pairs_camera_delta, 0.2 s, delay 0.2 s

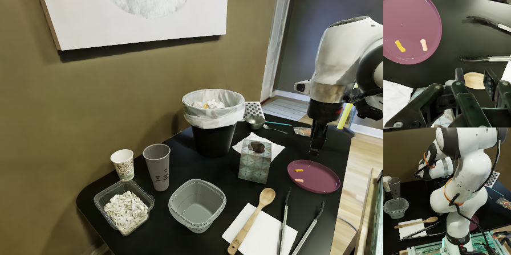R 373 67 575, 10 86 50, -49 48 -72, 26. Camera 566, -3 -88 -47

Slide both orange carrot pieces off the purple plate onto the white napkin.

position x=+22 y=+27 z=+55 rotation rx=-0.7 ry=-4.4 rz=-1.4 grip=+1
